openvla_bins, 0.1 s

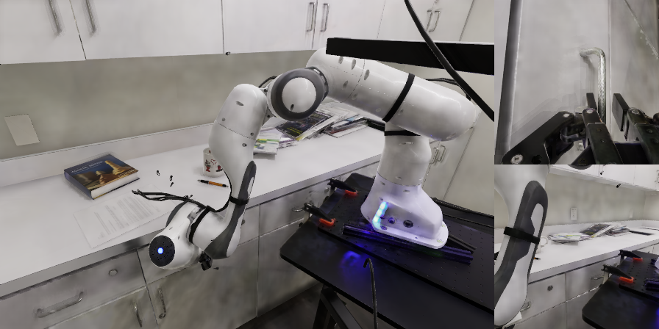R -139 299 905, 17 29 94, 41 85 -34, 24. Camera 555, 0 -88 -47

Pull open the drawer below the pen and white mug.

128 128 128 128 128 128 0
